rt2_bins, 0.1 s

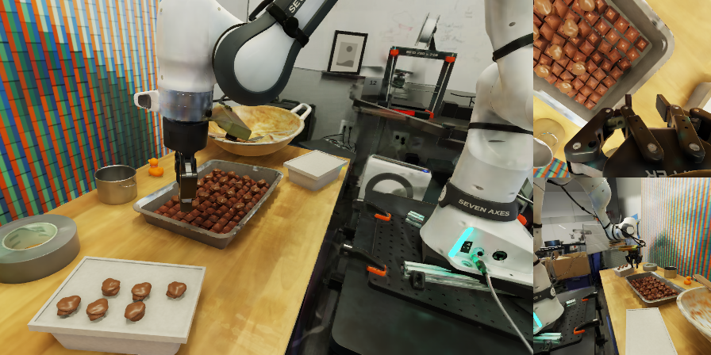R 518 272 111, 3 0 -100, -70 71 -2, 36. Camera 194 665 417, 34 -83 -44, -90 -42 11

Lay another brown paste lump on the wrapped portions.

0 117 146 128 128 128 109 145
